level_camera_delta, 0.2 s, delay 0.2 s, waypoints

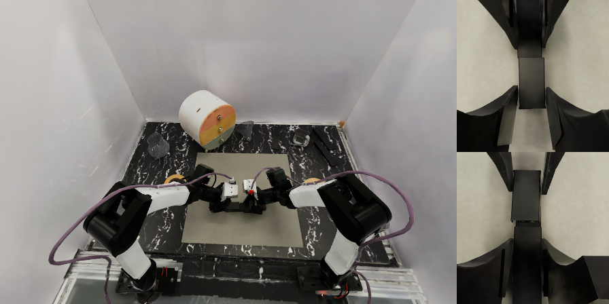R 48 793 340, -88 47 -1, -1 0 100, 34. L -20 774 338, 80 60 -1, -2 0 -100, 33. Camera 817, -2 78 62, 100 3 0

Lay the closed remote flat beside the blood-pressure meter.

R500499500500500500484 L498502501501498501485
